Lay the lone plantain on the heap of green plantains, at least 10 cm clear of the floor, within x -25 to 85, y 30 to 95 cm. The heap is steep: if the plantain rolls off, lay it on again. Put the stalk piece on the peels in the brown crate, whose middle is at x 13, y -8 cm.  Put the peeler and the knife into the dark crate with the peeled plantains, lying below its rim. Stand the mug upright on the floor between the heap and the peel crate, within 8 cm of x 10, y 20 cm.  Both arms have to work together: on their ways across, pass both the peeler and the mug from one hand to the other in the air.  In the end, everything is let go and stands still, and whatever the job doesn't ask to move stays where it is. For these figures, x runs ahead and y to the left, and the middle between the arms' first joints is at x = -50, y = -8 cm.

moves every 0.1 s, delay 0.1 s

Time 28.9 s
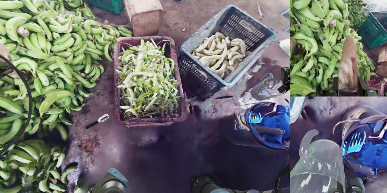C572 R643624293487590458596500471006 L398597302490563577574453548033

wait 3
L502501502500501500490
L509505508500506502490
L519511517499513504490
L531517526498520506490
L541522533498525507490
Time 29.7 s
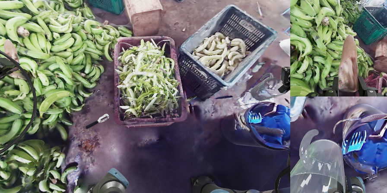C572 R643623293487590458596500471006 L404601307497563577582457538032

L552524537499530508490
L561528540500534509490
L570531540501538510490
L577534538503540511490
L583535533505540510490
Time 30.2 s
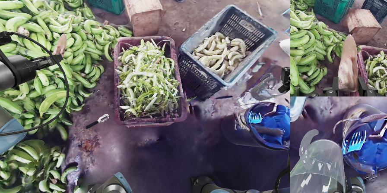C572 R643623293487590458596500471006 L430612323526565572595469494032

L587535528507540509490
L588535523508539508490
L587534517509538507490
L583532511509535505490
L577529506509532504490
